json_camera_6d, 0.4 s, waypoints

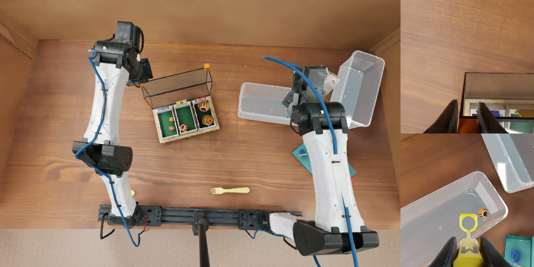R 325 -103 627, 49 -27 83, 76 60 -26, 18. L -212 -199 729, -8 -5 100, 97 -25 6, 16. Camera 862, 0 -20 -98
{"right": {"position": [0.325, -0.103, 0.627], "rotation": [0.424, -0.754, -0.501, 0.760, 0.598, -0.256], "gripper": 0.018}, "left": {"position": [-0.212, -0.199, 0.729], "rotation": [-0.242, -0.968, -0.069, 0.967, -0.247, 0.062], "gripper": 0.016}}

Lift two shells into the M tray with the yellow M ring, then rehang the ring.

{"right": {"position": [0.379, -0.120, 0.622], "rotation": [0.722, -0.526, -0.451, 0.500, 0.846, -0.187], "gripper": 0.002}, "left": {"position": [-0.208, -0.195, 0.731], "rotation": [-0.226, -0.973, -0.044, 0.972, -0.229, 0.061], "gripper": 0.011}}
